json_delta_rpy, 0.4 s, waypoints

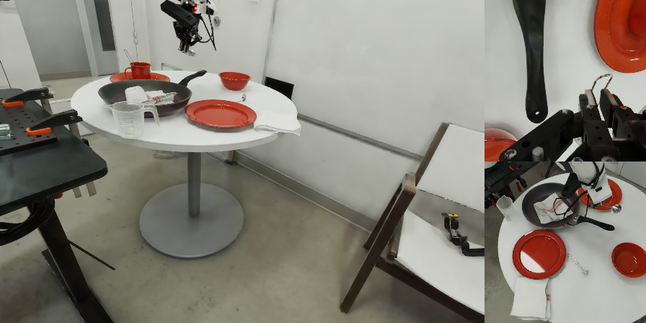R 730 129 179, 9 41 -91, -28 89 37, 12. Camera 29 -756 340, 69 50 -53, 64 -76 11

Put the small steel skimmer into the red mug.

{"arm": {"position": {"x": -47.9, "y": 71.9, "z": 30.7}, "rotation": {"roll": -4.4, "pitch": 17.1, "yaw": -25.7}, "grip": 0.00}}
